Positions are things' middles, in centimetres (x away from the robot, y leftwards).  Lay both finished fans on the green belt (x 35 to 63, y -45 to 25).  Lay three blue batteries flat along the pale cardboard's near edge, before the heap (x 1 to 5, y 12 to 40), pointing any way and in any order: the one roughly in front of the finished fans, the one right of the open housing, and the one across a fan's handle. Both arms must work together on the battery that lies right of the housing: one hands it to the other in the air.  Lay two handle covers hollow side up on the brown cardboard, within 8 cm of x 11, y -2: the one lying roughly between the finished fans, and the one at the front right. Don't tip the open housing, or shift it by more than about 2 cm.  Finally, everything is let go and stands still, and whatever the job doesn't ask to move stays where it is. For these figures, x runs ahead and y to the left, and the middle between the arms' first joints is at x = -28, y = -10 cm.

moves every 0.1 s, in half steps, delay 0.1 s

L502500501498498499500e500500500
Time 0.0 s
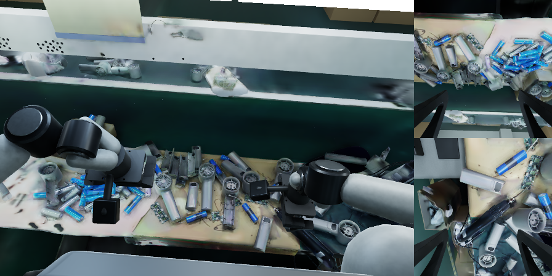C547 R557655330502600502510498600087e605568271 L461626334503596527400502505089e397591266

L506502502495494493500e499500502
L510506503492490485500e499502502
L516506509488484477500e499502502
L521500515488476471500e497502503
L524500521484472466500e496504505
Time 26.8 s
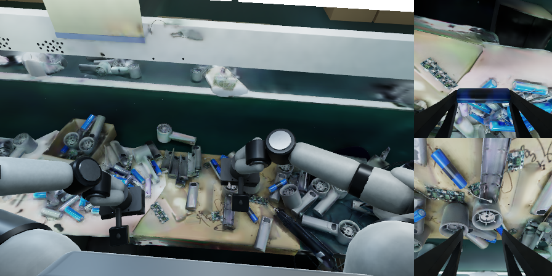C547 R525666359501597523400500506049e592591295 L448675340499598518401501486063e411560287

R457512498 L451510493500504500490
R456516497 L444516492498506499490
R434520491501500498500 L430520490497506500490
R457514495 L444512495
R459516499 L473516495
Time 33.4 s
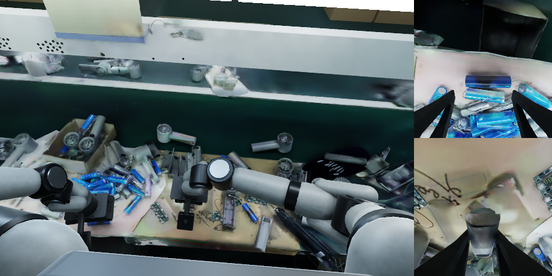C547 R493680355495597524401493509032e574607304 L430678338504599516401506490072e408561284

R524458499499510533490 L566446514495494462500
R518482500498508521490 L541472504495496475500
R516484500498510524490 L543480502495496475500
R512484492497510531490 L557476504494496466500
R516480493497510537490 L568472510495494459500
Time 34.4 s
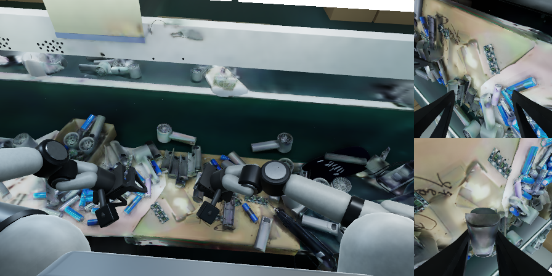C547 R500666354446580527423440524032e594604288 L459660345559580512423560479072e408563286

R516482490496508536490 L573486507492494459500
R516480490497508537490 L570488507494496461500
R515480489496508539490 L570490507494496461500e496554517
R517482489495510537490 L570492507492494459500e496564515
R516482490496510536490 L569498498489494457500
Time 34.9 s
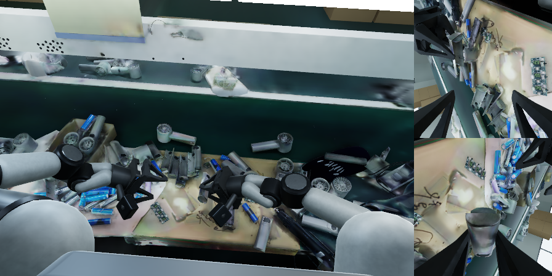C547 R503661351425559529449419530032e599604280 L475656350581557514447581474072e409573291

R518482491497508537490 L570502494488496458500
R518480491497508537490 L577498505491496458500
R521484491496510536490e506504484 L575492514495494459500e508586509
R519488493496508533490 L579494512495496462500e507592504
R518488494497508529490 L579508493490498468500
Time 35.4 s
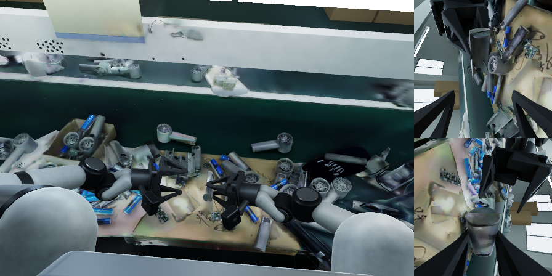C547 R506656349412532534480408534032e601606275 L492654354595527517479593468072e410589296

R512490492496506523490 L576514488491500474500
R513490498499504517490 L561502505496500483500
R512492502500504513490 L545498512499498492500e511554493
R509494502498504509490e500520484 L538496511500498494500e506550487
R506494502499502507490e499522483 L535504496497500495500
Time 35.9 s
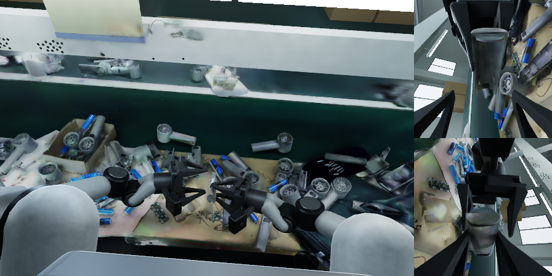C547 R509654347409518538497407536032e602608272 L506654355598513517494594465072e415604297

R503496497498500506490 L530512489495502496500
R500496494498500506490 L524502499
R501494498 L517502504e504538483
R500494500499500504490e498516487 L513502503500500500500e501542477
R500492500e497520485 L515504492
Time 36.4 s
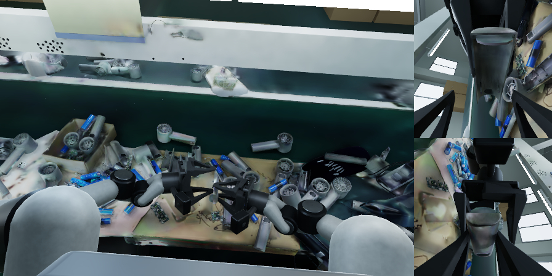C547 R510654347409515539500407537032e601611270 L511655356598511518496593464072e416611295

R500496497499500504490 L521506484497504497500
R498496496 L518500494
R500496500 L513500498e506530484
L508500496e503526484
Re498514490 L506502490
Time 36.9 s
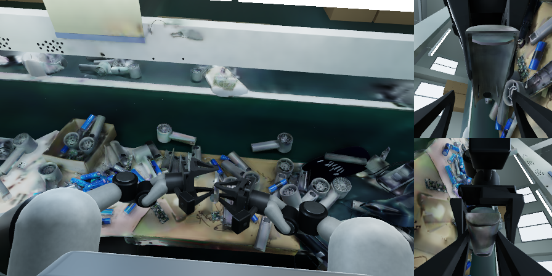C547 R510654347409514538502407537032e601613268 L513656356598510518497593464072e417616293

R502496501e498514490 L508504488
L505500494
L505498494
L505498494
L503500497
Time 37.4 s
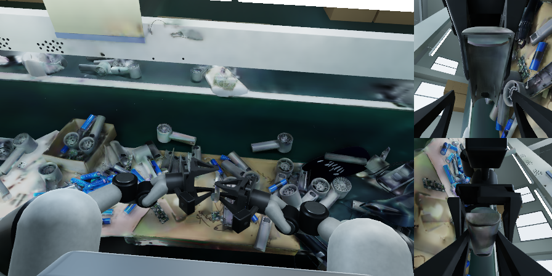C547 R510653347409513539502407537032e601615267 L514656356598510517497593463072e417618292

hold
hold
hold
hold
hold
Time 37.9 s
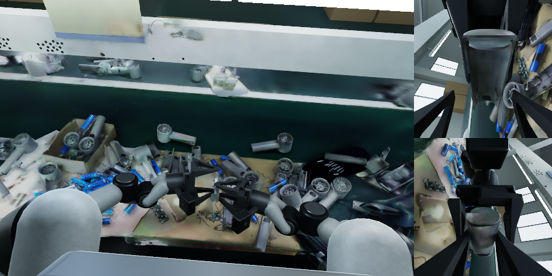C547 R510653347409513539502407537032e601615267 L514656355598510517497593464072e417618292

hold
L500504497498500499460
L500506497498500499460
L501504498501500498460
L500502500501498498461e502512491
L500500500501498498468e502512491
